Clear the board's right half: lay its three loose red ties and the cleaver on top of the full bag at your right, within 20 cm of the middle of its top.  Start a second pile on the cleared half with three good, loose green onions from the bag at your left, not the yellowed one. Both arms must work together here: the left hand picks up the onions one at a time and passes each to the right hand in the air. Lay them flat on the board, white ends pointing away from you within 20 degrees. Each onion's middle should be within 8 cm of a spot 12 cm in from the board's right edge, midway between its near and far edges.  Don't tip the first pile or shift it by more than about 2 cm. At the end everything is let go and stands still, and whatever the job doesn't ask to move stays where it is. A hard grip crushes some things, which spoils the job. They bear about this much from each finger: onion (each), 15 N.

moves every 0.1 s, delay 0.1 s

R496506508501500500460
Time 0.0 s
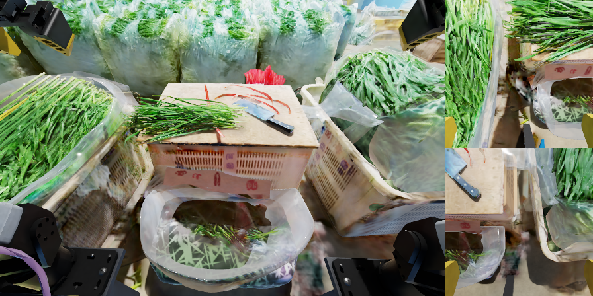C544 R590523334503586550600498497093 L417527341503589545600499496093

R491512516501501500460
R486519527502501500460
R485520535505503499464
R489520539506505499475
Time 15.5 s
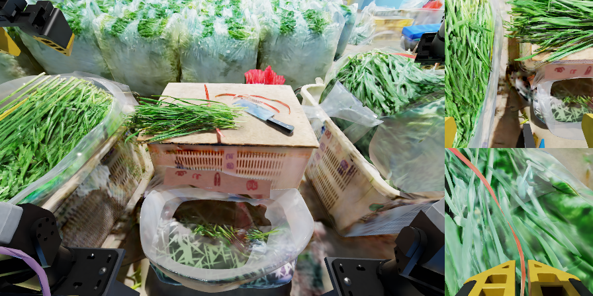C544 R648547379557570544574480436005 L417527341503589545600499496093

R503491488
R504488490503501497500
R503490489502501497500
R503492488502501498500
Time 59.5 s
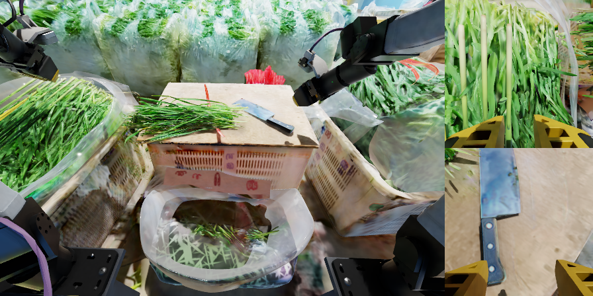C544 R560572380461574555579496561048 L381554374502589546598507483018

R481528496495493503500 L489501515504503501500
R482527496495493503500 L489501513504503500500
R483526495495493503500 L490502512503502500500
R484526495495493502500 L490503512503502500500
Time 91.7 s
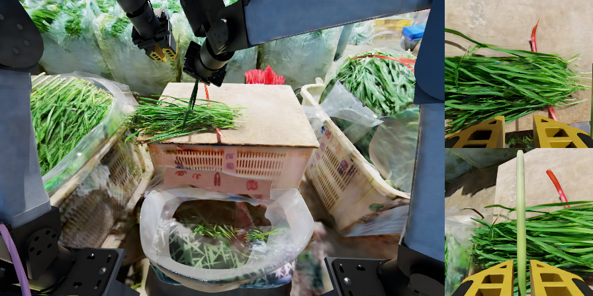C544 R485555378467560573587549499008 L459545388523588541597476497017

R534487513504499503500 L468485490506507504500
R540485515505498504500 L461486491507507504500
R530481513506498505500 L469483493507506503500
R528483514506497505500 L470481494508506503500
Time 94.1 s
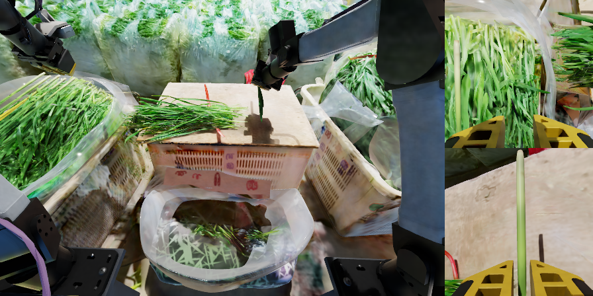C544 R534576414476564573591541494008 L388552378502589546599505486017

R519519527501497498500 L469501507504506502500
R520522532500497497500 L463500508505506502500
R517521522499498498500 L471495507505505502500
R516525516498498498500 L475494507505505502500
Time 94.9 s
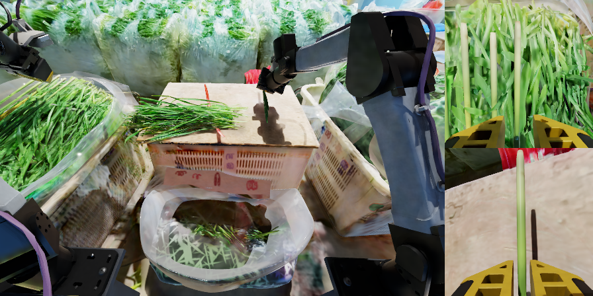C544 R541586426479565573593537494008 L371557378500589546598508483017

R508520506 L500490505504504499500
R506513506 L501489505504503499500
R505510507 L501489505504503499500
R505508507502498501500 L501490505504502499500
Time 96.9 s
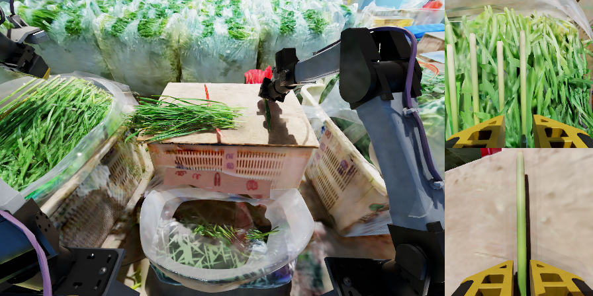C544 R544595428477565573593537496008 L371554380503587550598508480017

R499502498
R499502498
R499502498
R499502498
R499502498
R500502498499500500509 L503507506
R500502498499500500509 L506514514
R500502498499500500506 L509522521
R500502498 L510526526
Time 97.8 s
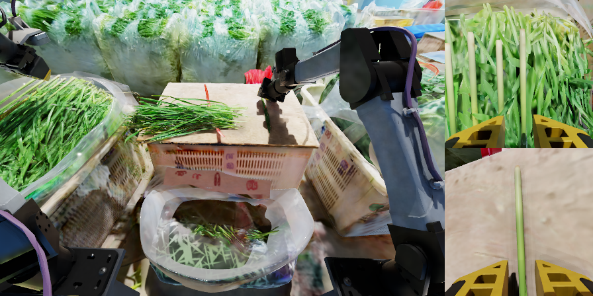C544 R544595428477565572593537496016 L371557381504587549598507480017

R503493498 L509524524
R505483498 L506523519
R504472494 L501521513
R505461489 L499521511
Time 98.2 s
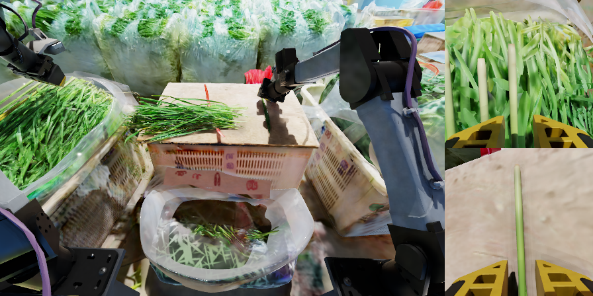C544 R544595428477565572593537496017 L374564386504588548598507479017

R503454483 L500515509
R502448482 L500510508
R500447484 L501506507
R499453486 L502506506
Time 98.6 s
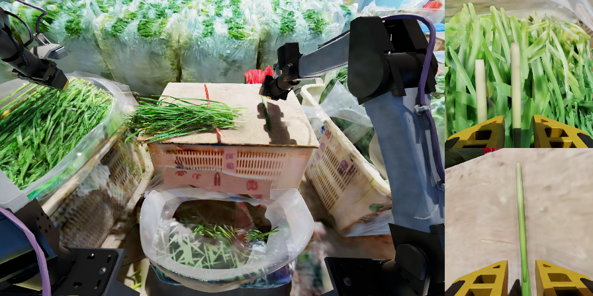C544 R544588424478567571593536495017 L373566387504587549598507480017

R499464488 L502507505
R500470489 L503507505
R499471490 L503507504
R498469489 L503507502
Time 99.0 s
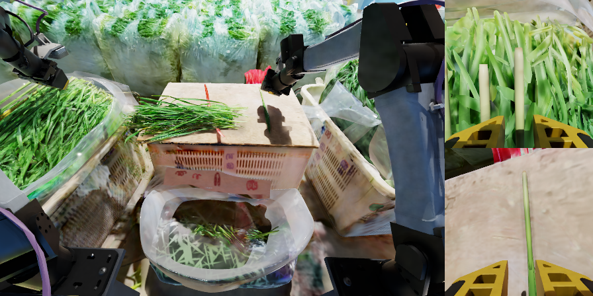C544 R545585421478567571593536495017 L373566388502586550598509480017

R497465490 L503507500
R496464490 L503507499
R495464490 L503507499
R496468491 L503507499
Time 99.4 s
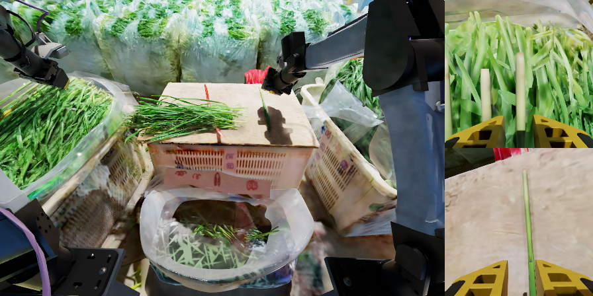C544 R545582420477567571593536495017 L373566389502586551598509481017

R496471493 L503507499
R497474494 L503507499
R497475494 L503507499
R497474495 L503507499
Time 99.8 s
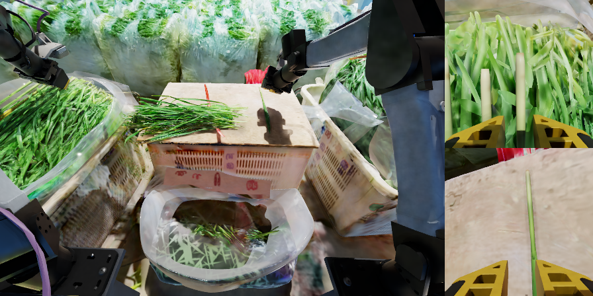C544 R544582419477567571593536496017 L373566389502586551598509481017

R497474495 L503507499
R498476496 L503507499
R499482498 L503507499
R500493499 L503507499
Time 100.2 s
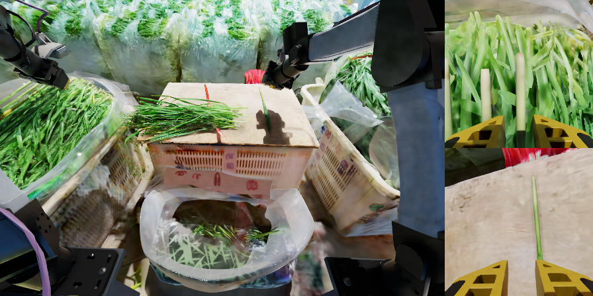C544 R543574418476565572593537497017 L373566389502586551598509481017

R501503500 L503507499
R501507500 L503507499
R501506500 L503507499
R501505501 L503507499
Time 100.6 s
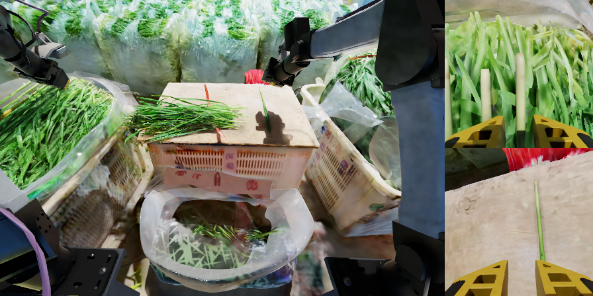C544 R543574418477565572593537496017 L373566389502586551598509481017

R501504501 L503507499
R501504501 L503507499
R501504501 L503507499
R501504501 L503507499
R500504501 L503507499
R500504501 L503507499
R500504501 L502506499
R500504501 L501504500
R500504501 L501504500
R500504501 L501504500
R500503501 L501504500498501500490
R500503501 L501504500498501499490
R500503501 L503504500
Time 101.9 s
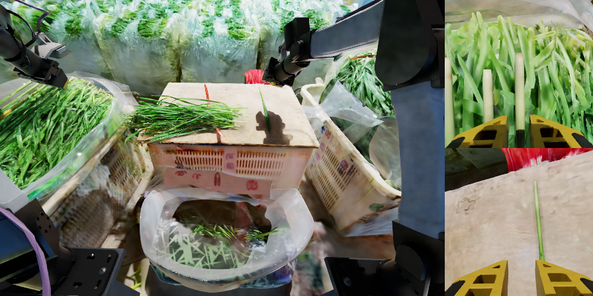C544 R544574418477565572593537496017 L372566389501586551598510481007

R500503501 L503504499
R500503501 L503504499
L503504499
L503504499
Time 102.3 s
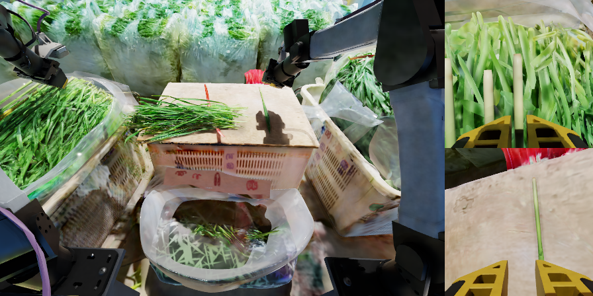C544 R544575418477566572593537496017 L372566389501586550598510481007

R500498501 L503504499
R500498501 L503504499
R500498501 L503503499
R500498501 L503491497
R500498501 L504479495
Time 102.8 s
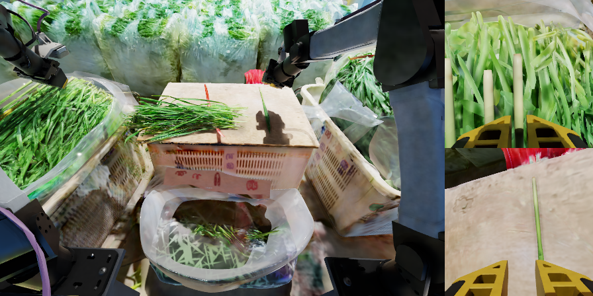C544 R544575418477566572593537496017 L372566389501587550598509481007

R500498501 L505467493
R500498501 L506455491
R500498501 L504457493503500501500
R500498501 L501465494504500502500
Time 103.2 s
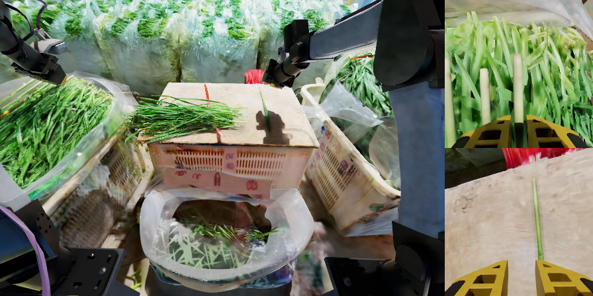C544 R544575418477566572593537496017 L374560388503588547598507480007

R500498501 L500477494503500501500
R500498501 L499477496504500502500
R500498501 L498475498505500503500
L497475499506500503500
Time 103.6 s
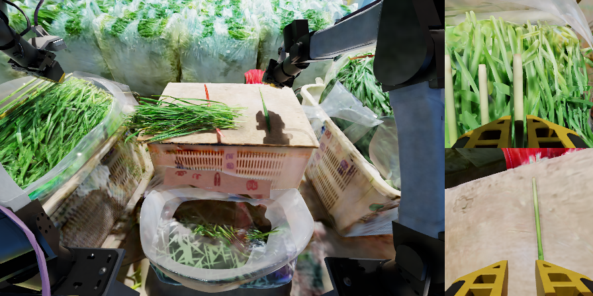C544 R544575418477566572593537496017 L375561387505589544598505480007

L497475500506500503500
R500498500 L497476500506500503500
R500498501 L498477500506500503500
L499481499505500502500
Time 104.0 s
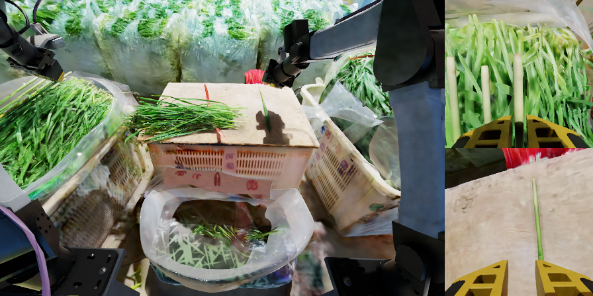C544 R544575418477566572593537496017 L375558387504588547598507480007

R500498500 L500488500503500501500
L499497501
L499503502
L499505501
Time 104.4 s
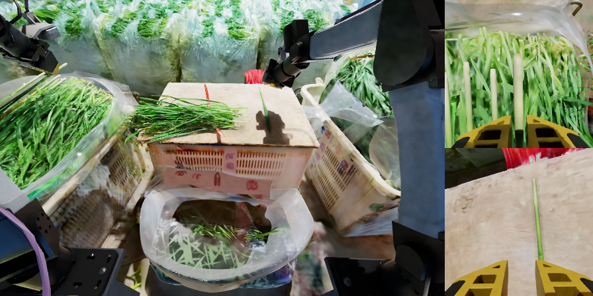C544 R544575418477566572593537496017 L375553387502587550598509480007

L499505501
L499506501
L499506500
L499506500
L499506500
L499506500
L499505500
L510503499
L522500499
L535498498
L546490497
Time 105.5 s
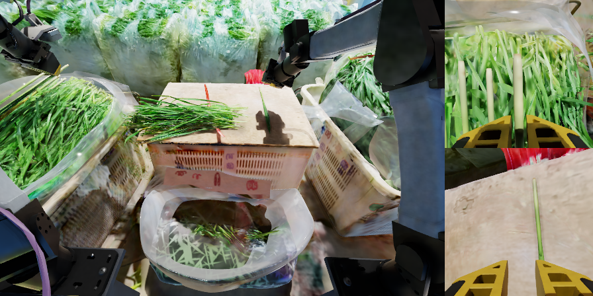C544 R544575418477566572593537496017 L378557386505588547598506479007

L546479497503499503500
L542474497504497503500
L539477497504495502500
L539483497502494501500
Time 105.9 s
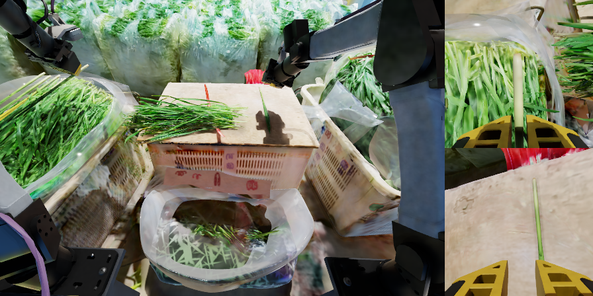C544 R544575418477566572593537496017 L394553386507588547597505476007

R496496494500500501514 L542488497501494499500
R491492489500500501514 L542489498500493498500
R488488483500500501507 L542488498500493497500
R481475476502499502500 L541488498500493496500
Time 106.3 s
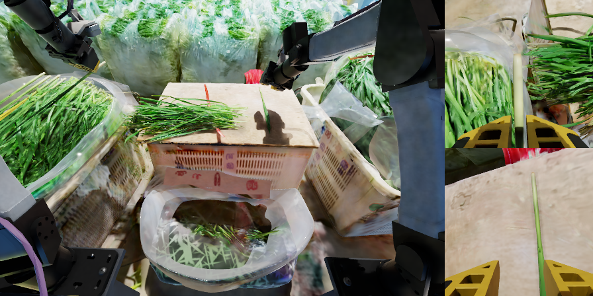C544 R542579416477568570593537495030 L409552387510588546597501477007

R477462473504500503500 L542489497500492495500
R476456471506500504500 L542488496500492495500
R476457471506501505500 L542488495500492495500
R478462470505501504500 L541488495500493495500
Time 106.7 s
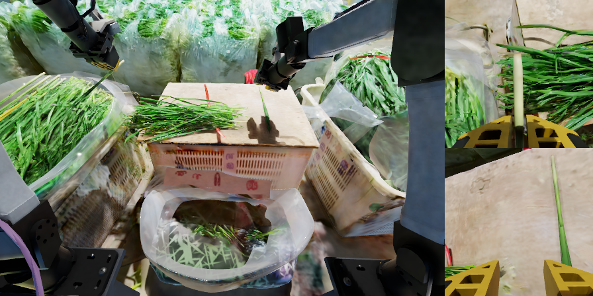C544 R534570406473566570592539498030 L424552388515588545598494480007

R479466470503502504500 L540488496500493495500
R486474478503502503500 L527488496501493497500
R486474477503502503500 L527487497501493497500
R485474474502502503500 L530487499501493497500
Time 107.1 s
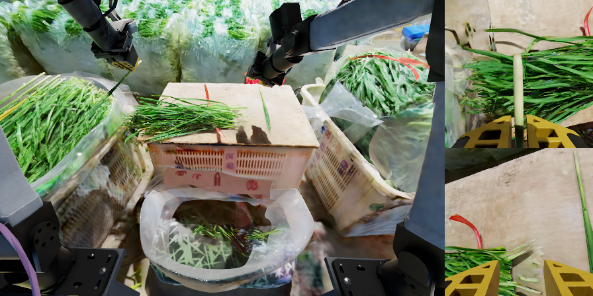C544 R527563398471563572591542500030 L436552388519588543598487482007

R481471469502502503500 L537486500501493496500
R485473475502502503500 L530487501502495497500
R485475474502502503500 L529491501500494497500
R485479473500502502500 L530495502499493497500
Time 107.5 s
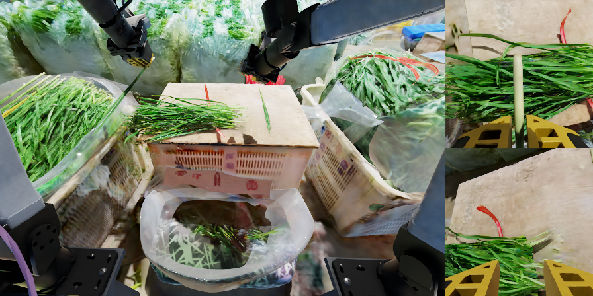C544 R519556391468560574589546502030 L447549388523587543597482484007

R481480468499502502500 L536495504499493496500
R485483474 L530500502498495497500
R484484474499502501500 L530503502497495497500
R483487475498503501500 L531503503497494497500
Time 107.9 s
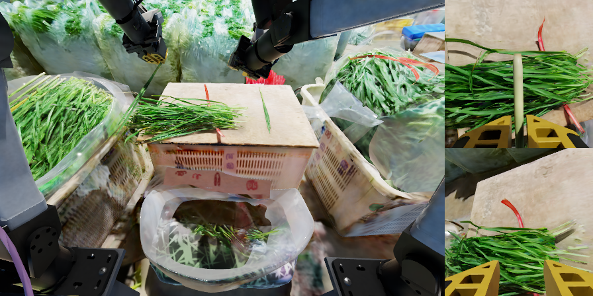C544 R511549384465557575587549504030 L459547389527586544596477486007

R477487473498503500500 L537502504498494496500
R482488477498502500500 L531502501498495497500
R482483482499503501500 L529502501498494497500
R483478487500504501500 L525501504498494498500
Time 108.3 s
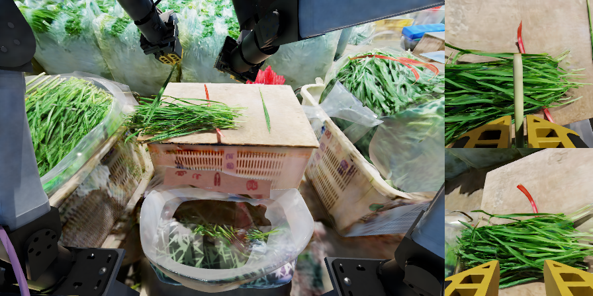C544 R501550377464558573587549504030 L470547389531585542595472488007

R481475490501504501500 L525500505499494498500
R480480490501503501500 L524502502498495498500
R488491492499503499500 L517503500498495499500
R493500496497503498500 L512503501498495500500
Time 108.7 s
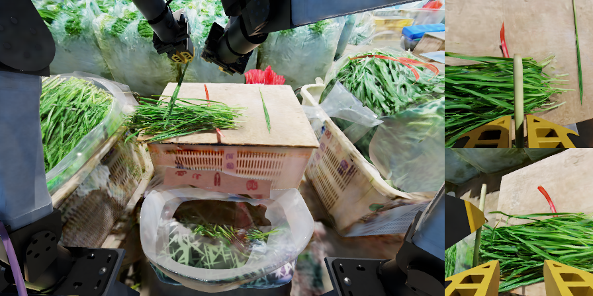C544 R493541374462553575585553506030 L477547390534584543594467490007

R494503498497503497500 L510503501499496501500
R492504499497503497500 L510503500499497501500
R492507498497502496500 L509504499499497501500
R493508498497502496500 L508503500499497501500
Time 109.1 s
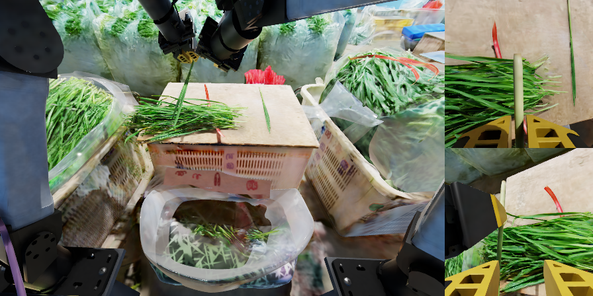C544 R490540373462553576584554505030 L480547390535584542594466492007

R494507498497502496500 L508503501499497501500
R493506499497502497500 L508503502499497501500
R495506499497502497500 L507503500499497502500
R498508500497502497500 L504504500499497502500
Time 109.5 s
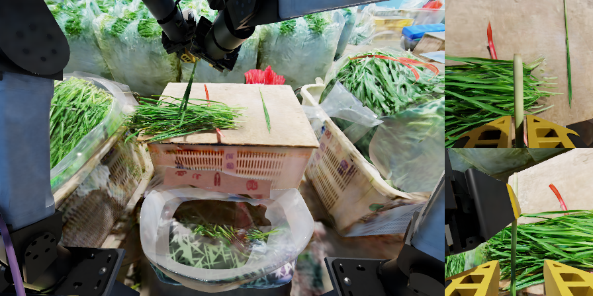C544 R488539373462553576584554505030 L483546391535583542593464492007

R500509500497502496500 L502504499499497503500
R501508500497502496500 L501504500500498503500
R501508500497501496500 L501504500500498503500
R501508500497501496500 L501504500500498503500
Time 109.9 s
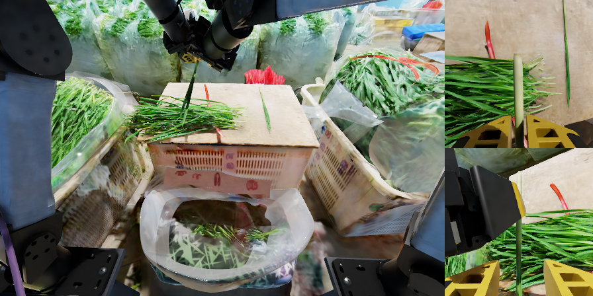C544 R488539373463553576584553504030 L483546391535584542593464493007

R501508500498501497500 L501503500
R501506500498501497500 L500503500
R500503499
hold
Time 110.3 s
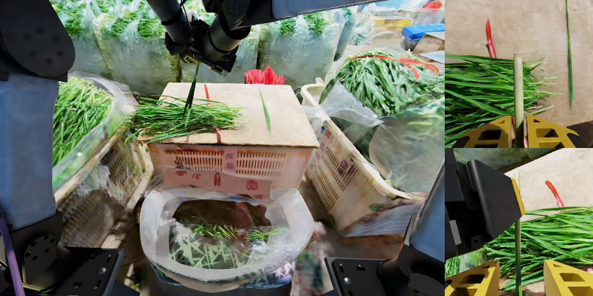C544 R488541373465556575586551502030 L483547391533584542594466494007

hold
hold
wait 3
R495505506
R490510510
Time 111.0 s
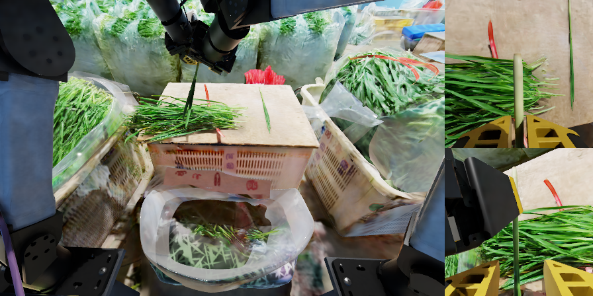C544 R488542373465557575586550502030 L483548391532584543594467495007

R490512511
R489512510
R490506509502500502500
R489501509503500503500
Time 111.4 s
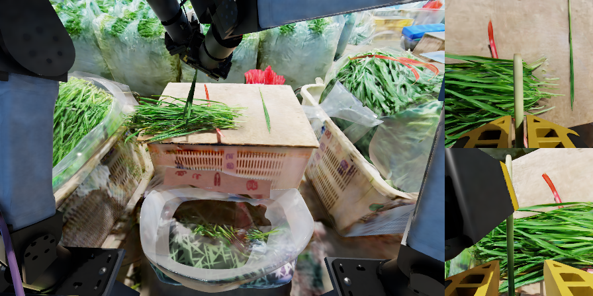C544 R486548375467560573588548500030 L483548391532584543594467495007

R490499509504500504500
R490499508504500504500
R490499507504500504500
R490500506504500504500
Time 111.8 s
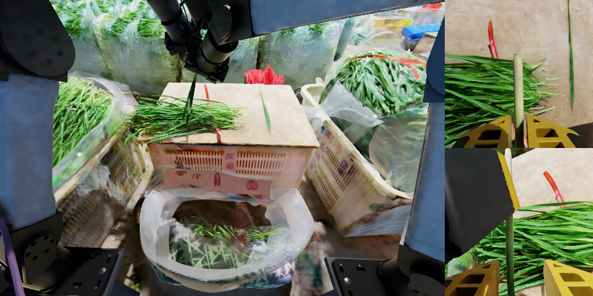C544 R484550376467559573587548500030 L483548391532584543594467495007

R490501505503500503500
R492500505503500503500
R493498505503500503500
R495495505503500503500
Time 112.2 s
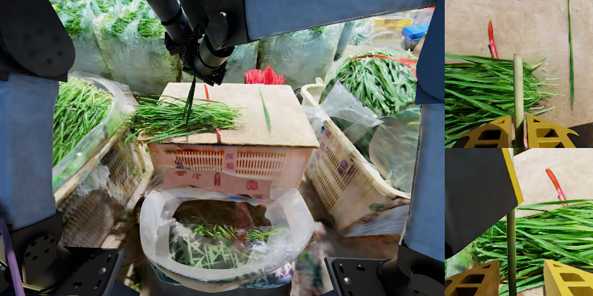C544 R483552376467559573588548500030 L483548391532584543594467495007

R495494505503500504500
R495494504503500504500
R495494504503500503500
R496495504503500503478
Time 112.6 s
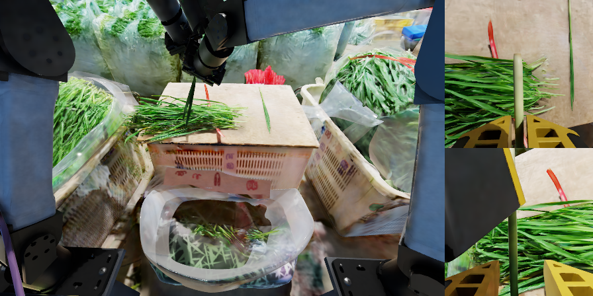C544 R482551377466558574587550501030 L483548391532584543594467495007

R497498502502500502478
R498499501501500501490
R500501501
hold
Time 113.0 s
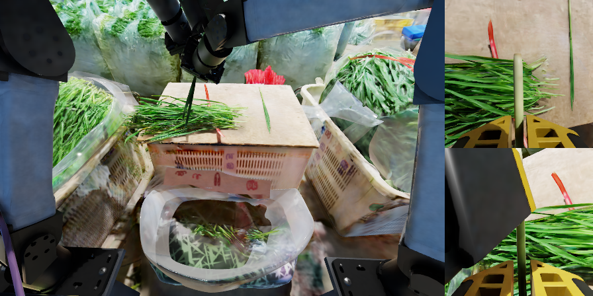C544 R481550377465556575586551502008 L483548391532585543594467495007

hold
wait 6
L500499500500500499511
L500500500500500499511
R501502499 L500500500500500499507
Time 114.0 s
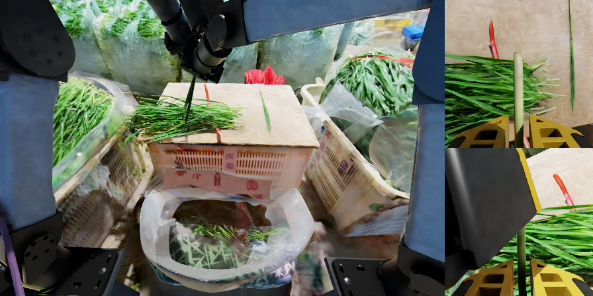C544 R481549378464555576585552503008 L483548391532585543594467495017

R502504498
R503505498
R503505498
R503505498
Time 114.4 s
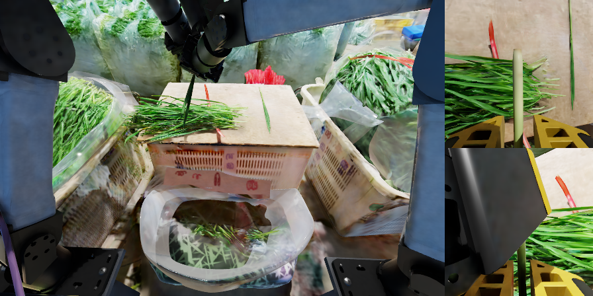C544 R481549378464554576585552503008 L483548391532585543594467495017

R502505498
R502505498 L494489499
R502505498 L488477498
R502505498 L476473495501501502500
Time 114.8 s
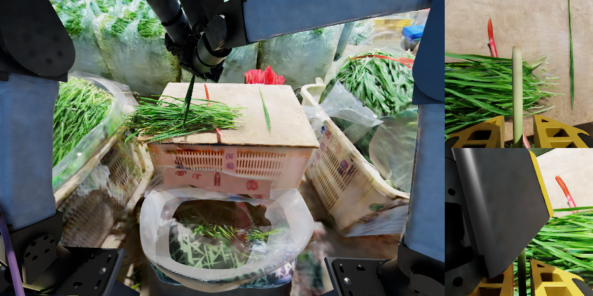C544 R481549378464555576585552503008 L483547390533585542594466495017

R502504498 L462473494502501504500
R502503499 L455483492500501506500
R509502502 L453488489500502506500
R517502504 L454492486501504507500
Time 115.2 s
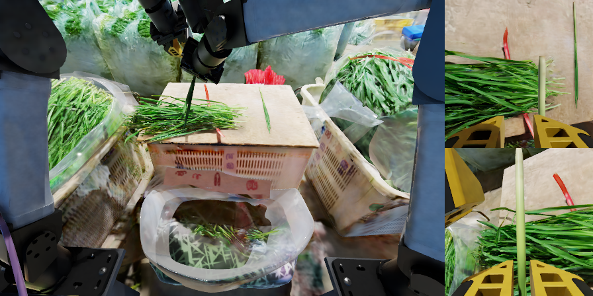C544 R481550377465556575586551502008 L472541391530585544595469496017

R522501505 L454498485501505507500
R518491506 L467498490501504506500
R523479511504498504500 L468498493502504505500
R527472512506496506500 L466499494503505506500
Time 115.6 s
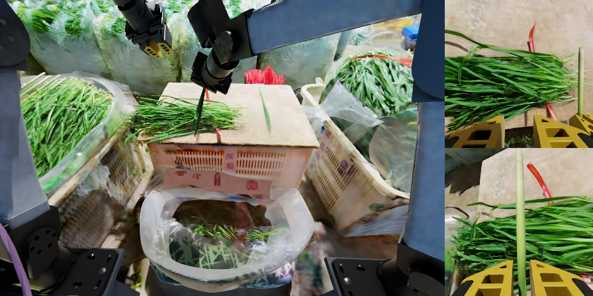C544 R489559379471562572589546496008 L459541387526587543596474495017

R534472514507496506500 L457500492503505506500
R524466513508496507500 L466495497505504505500
R520464515509495508500 L468492498506504505500
R519467516510493508500 L469494497506505505500
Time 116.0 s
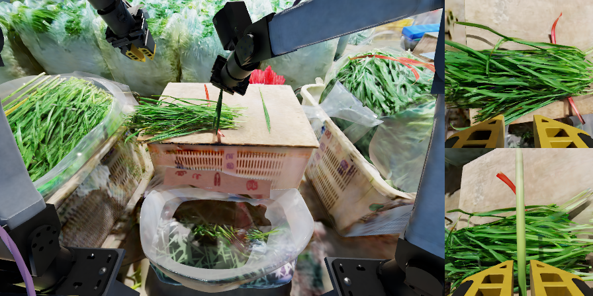C544 R501562382473564572589545494008 L447543385522588542597479494017

R526472519509494508500 L462496495505505506500
R522470517509495507500 L467496497504504505500
R519470519509494506500 L466495498505504505500
R517472520510493505500 L466497497504505506500
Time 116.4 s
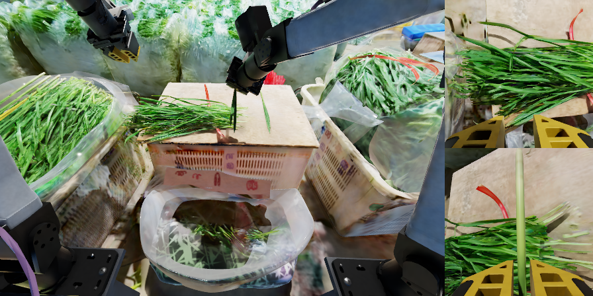C544 R511565387472565571589546493008 L436544383519588543598483492017

R522476523509494505500 L461498495504505506500
R519478520509495504500 L467496497504504505500
R517484522508495503500 L468496496504505506500
R515491524507494502500 L467496495504505506500
